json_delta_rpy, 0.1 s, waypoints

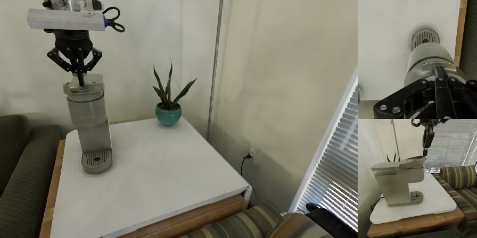R 611 155 342, 6 8 -100, -79 61 0, 0. Camera 317 -347 503, 76 46 -46, 54 -84 5

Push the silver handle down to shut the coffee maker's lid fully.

{"arm": {"position": {"x": -5.0, "y": -3.3, "z": -30.0}, "rotation": {"roll": 0.1, "pitch": -0.6, "yaw": -0.3}}}
